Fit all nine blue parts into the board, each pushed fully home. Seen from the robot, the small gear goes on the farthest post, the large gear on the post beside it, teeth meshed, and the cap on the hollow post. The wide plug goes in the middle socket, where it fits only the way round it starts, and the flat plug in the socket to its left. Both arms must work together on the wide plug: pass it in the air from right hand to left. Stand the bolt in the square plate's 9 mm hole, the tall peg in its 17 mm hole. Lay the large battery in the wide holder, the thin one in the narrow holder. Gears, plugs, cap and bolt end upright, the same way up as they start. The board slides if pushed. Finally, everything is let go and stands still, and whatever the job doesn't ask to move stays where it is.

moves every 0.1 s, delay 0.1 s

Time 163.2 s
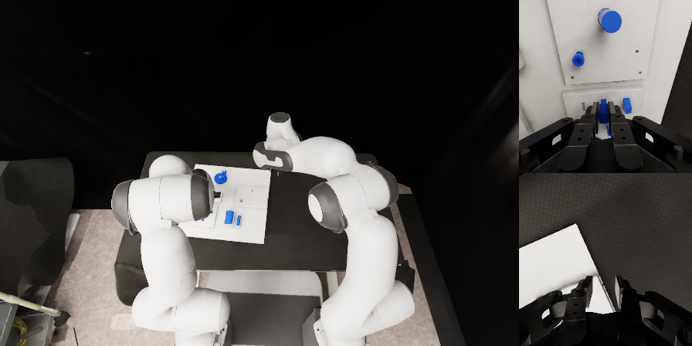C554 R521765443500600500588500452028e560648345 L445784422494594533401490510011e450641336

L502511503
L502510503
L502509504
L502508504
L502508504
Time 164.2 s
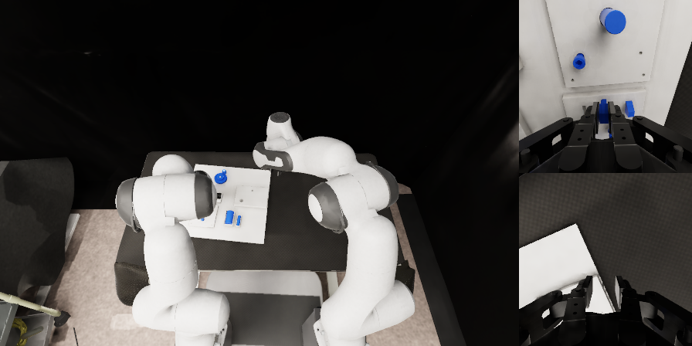C554 R521765443500600500588500452028e560648345 L445786422494594534401490510011e451642338

L502503502
L502503501
L502503501
L502503501
L503503500
L503503501501499500490
L502503501502500499490
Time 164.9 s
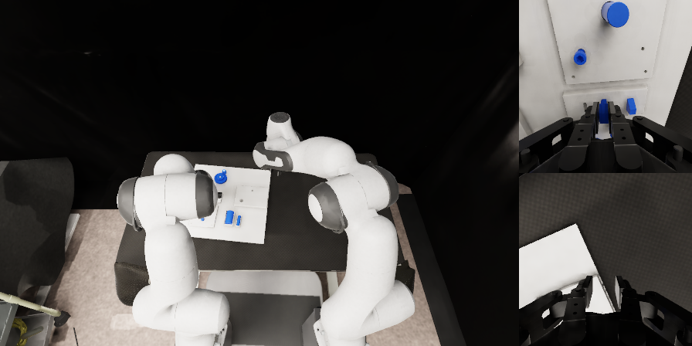C554 R521765443500600500588500452028e560648345 L446786423494594534401490510011e452643339

L502503501503500498490
L501503501503500497490
L500503500503500495490
L500504500503500494490
L499504499504501493490
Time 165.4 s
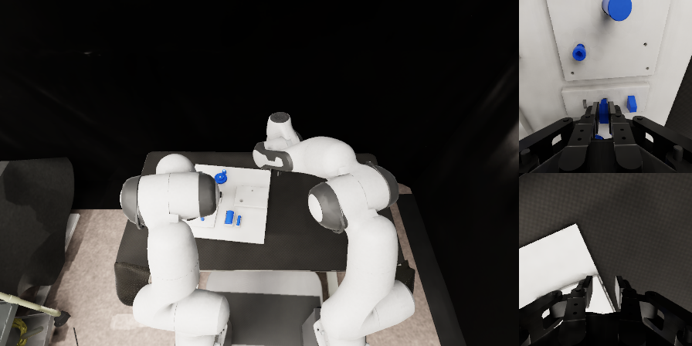C554 R521765443500600500588500452028e560648345 L446786425496593537401492509011e452644341

L499503499505501494490
L499502500505501495490
L499501499505501495490
L499500500504501497490
L500500500503501498490
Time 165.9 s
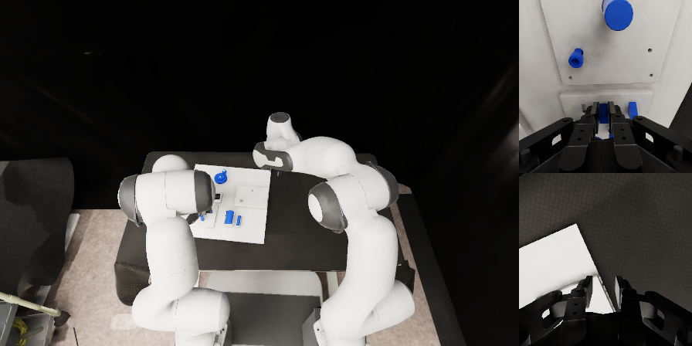C554 R521765443500600500588500452028e560648345 L445789424502591542400498509011e449646344

hold
hold
hold
hold
L500499500500501500514
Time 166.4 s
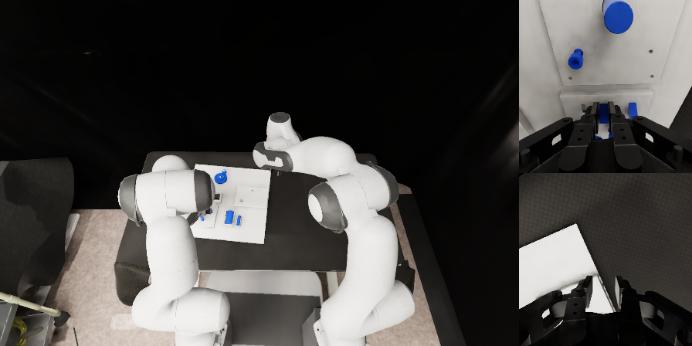C554 R521765443500600500588500452028e560648345 L445789424503590544400499509011e449647345

L500499500500501500512
L500499500500501500512
hold
L498497501
L498496502
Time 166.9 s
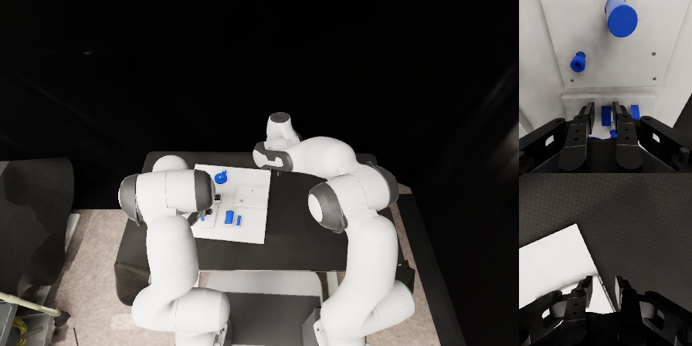C554 R521765443500600500588500452028e560648345 L446789424503590543400499509023e449647345

L498496502
L498496501
L498497501
L499497500
L500498499
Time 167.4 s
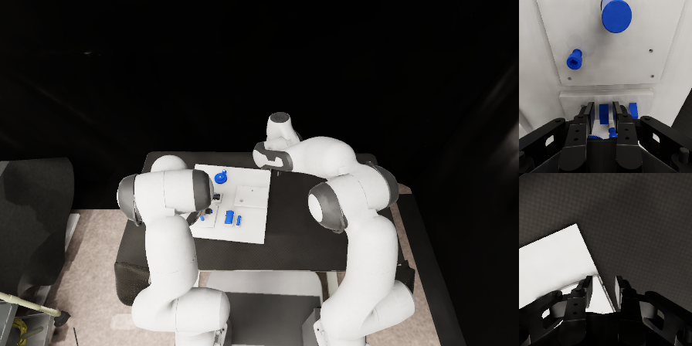C554 R521765443500600500588500452028e560648345 L445789425503590544400499510023e448647344

L500487499
L500477499
L500471498496498499500
L496470498494497500500
L492472498493495500500
L488472500493494501500
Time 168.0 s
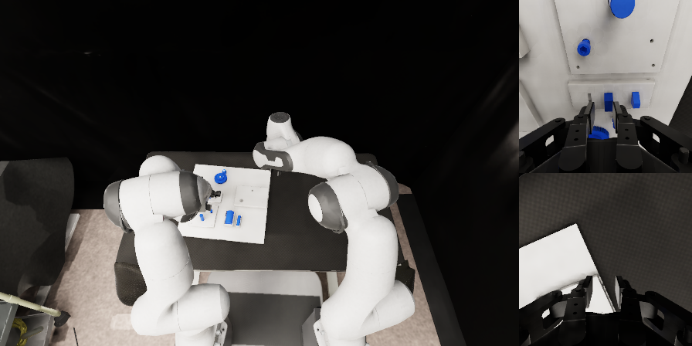C554 R521765443500600500588500452028e560648345 L446783425505591541400501510023e442643339

L485475502489492500500
L487479502489493500500
L483474506485491499500
L477474511482490499500
L472473515480489499500
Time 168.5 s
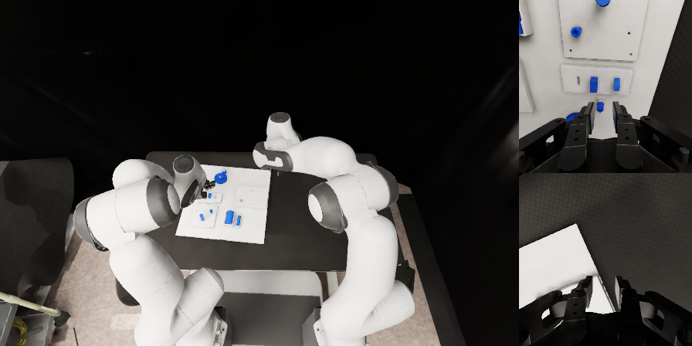C554 R521765443500600500588500452028e560648345 L440773428502596529400502500023e432639328

L473477517481490499500
L478484516484491499500
L487493514487493498500
L493501511489494497500
L498506510491494496500
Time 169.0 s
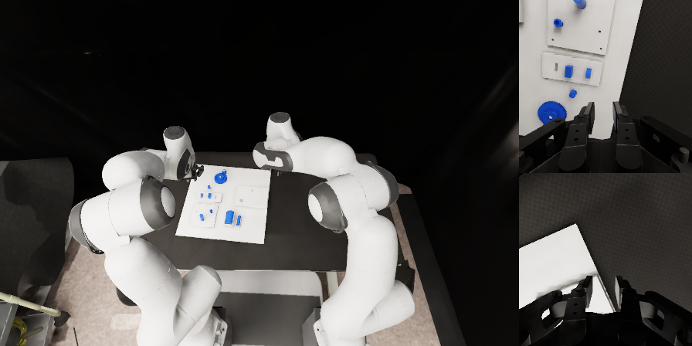C554 R521765443500600500588500452028e560648345 L428763433497600509401498489023e430639327

L499507508492494496500
L500507507493495497500
L500506506494495497500
L500505506496496498500
L499504506497496498500
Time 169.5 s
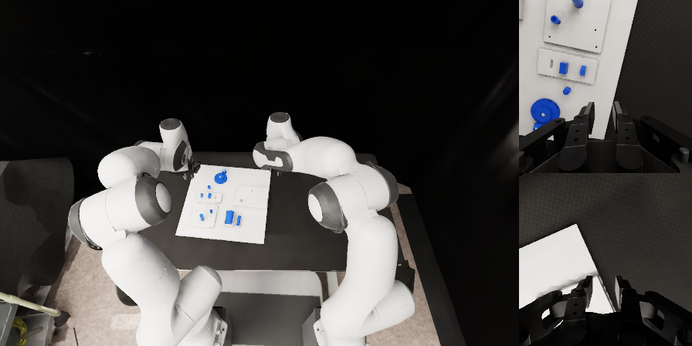C554 R521765443500600500588500452028e560648345 L425763435499600503401499486023e427642330

L500504505497497498500
L502505503497497498500
L504506501497498498500
L506506500497498498500
L506507500497498498500
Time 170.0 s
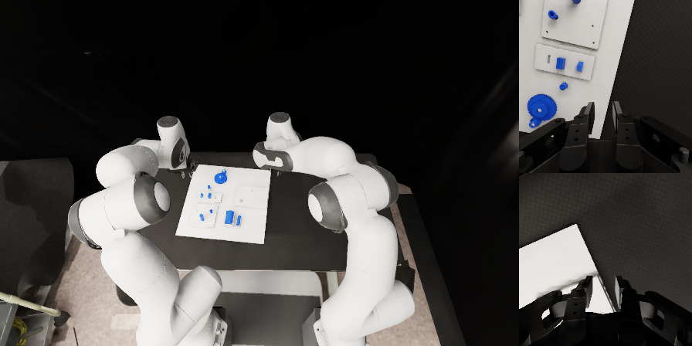C554 R521765443500600500588500452028e560648345 L423762437499600503401499485023e426643331

L506506500497498499500
L505505500498498499500
L504504501
L502502500
hold
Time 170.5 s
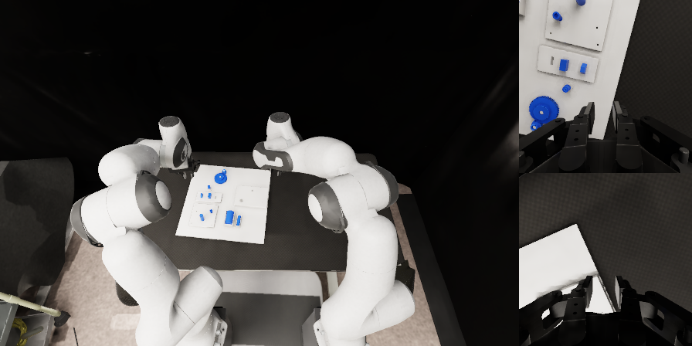C554 R521765443500600500588500452028e560648345 L425764437500600500401500484023e426643333

hold
L499499499
L499499499
hold
hold
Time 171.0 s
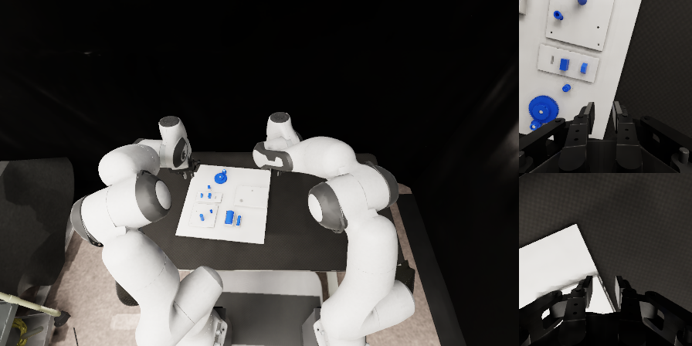C554 R521765443500600500588500452028e560648345 L425764437500600500401500483023e426644333

hold
hold
hold
hold
hold
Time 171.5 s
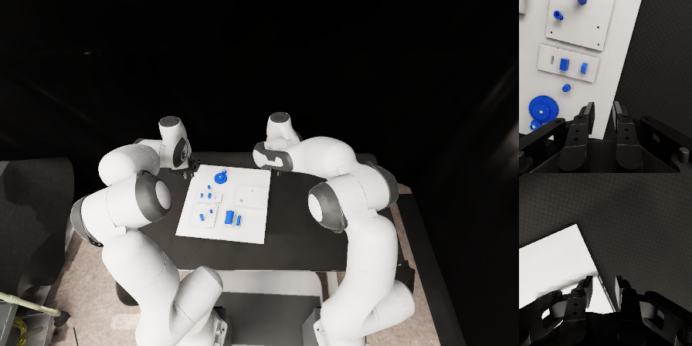C554 R521765443500600500588500452028e560648345 L425764437500600500401500483023e426644333

hold
hold
hold
hold
hold
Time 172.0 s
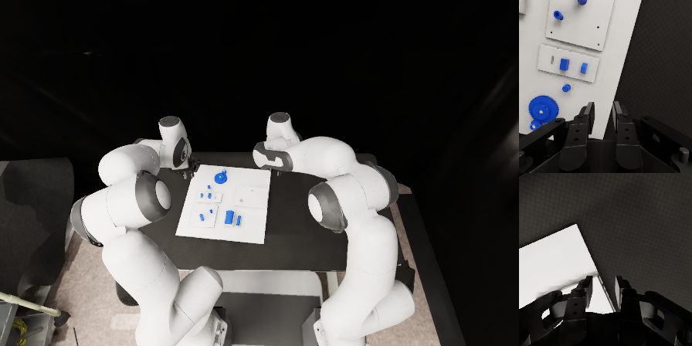C554 R521765443500600500588500452028e560648345 L425764437500600500401500483023e426644333

done
